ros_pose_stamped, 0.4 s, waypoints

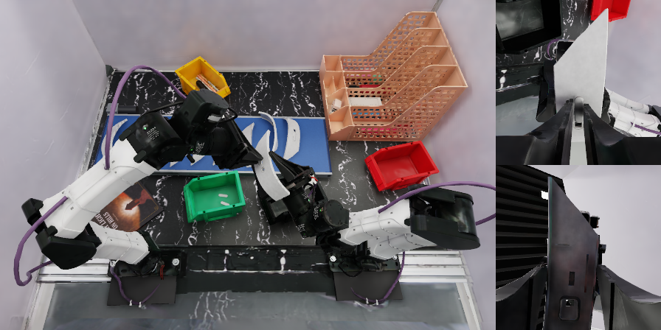R 156 -18 311, 83 48 30, -13 68 -72, 48. L 159 8 334, 37 -63 -68, 24 -64 73, 8. Camera -203 36 946, 49 -2 -87, -2 -100 1
right_pose: {position: {x: 0.1563, y: -0.0182, z: 0.3105}, orientation: {x: -0.378, y: 0.455, z: -0.135, w: 0.795}}
right_gripper: {position: 0.0479}
left_pose: {position: {x: 0.1592, y: 0.0085, z: 0.3341}, orientation: {x: 0.898, y: 0.186, z: 0.127, w: 0.379}}
left_gripper: {position: 0.0084}

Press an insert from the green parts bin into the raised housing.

right_pose: {position: {x: 0.1486, y: -0.0040, z: 0.3345}, orientation: {x: -0.376, y: 0.427, z: -0.114, w: 0.814}}
right_gripper: {position: 0.0060}
left_pose: {position: {x: 0.1489, y: -0.0053, z: 0.3041}, orientation: {x: 0.919, y: 0.174, z: 0.082, w: 0.346}}
left_gripper: {position: 0.0000}
